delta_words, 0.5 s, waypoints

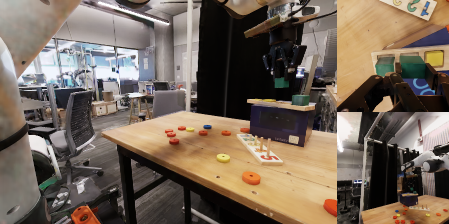R 379 10 567, 2 100 -10, -27 10 96, 34. Camera 231, -1 20 98, 100 3 0

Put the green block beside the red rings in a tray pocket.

R right 18 down 27 away 4 tipnear 2 ccw 6 tipright 1 close 33
